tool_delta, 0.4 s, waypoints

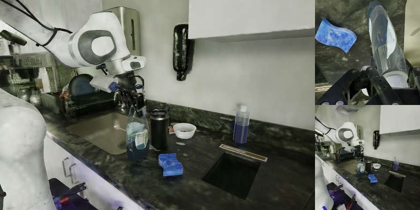R -85 205 623, 22 95 21, -63 -2 78, 42. Camera 401, 0 27 96, 100 2 0

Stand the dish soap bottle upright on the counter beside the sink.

R494493496504497497459
